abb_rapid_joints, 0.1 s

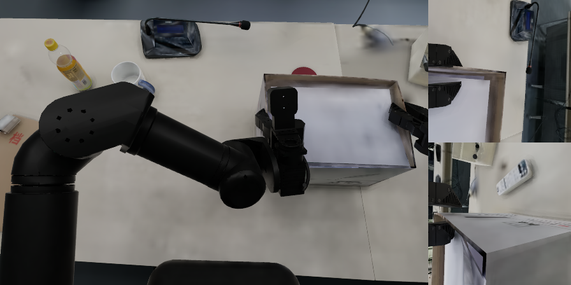R joints 24 -63 -47 -120 89 -67 21, 469 -441 203, 77 6 -64, -8 100 0, 23. L joints -108 1 -114 -113 147 -35 84, 454 -123 201, 68 4 -73, 8 -100 1, 22. Camera 149 -10 848, 33 4 -94, 2 -100 -3
T_ROB_R: MoveAbsJ [23.6,-63.0,-46.6,-120.1,89.4,-67.1,21.4], vmax, fine, tool0;
T_ROB_R: g_MoveTo 23.3;
T_ROB_L: MoveAbsJ [-108.2,0.8,-114.4,-112.7,146.7,-34.8,84.3], vmax, fine, tool0;
T_ROB_L: g_MoveTo 22.3;

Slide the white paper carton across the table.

T_ROB_R: MoveAbsJ [23.7,-63.2,-46.5,-119.8,89.8,-67.1,21.8], vmax, fine, tool0;
T_ROB_R: g_MoveTo 19.7;
T_ROB_L: MoveAbsJ [-108.2,0.8,-114.4,-112.8,146.6,-34.6,84.3], vmax, fine, tool0;
T_ROB_L: g_MoveTo 20.5;
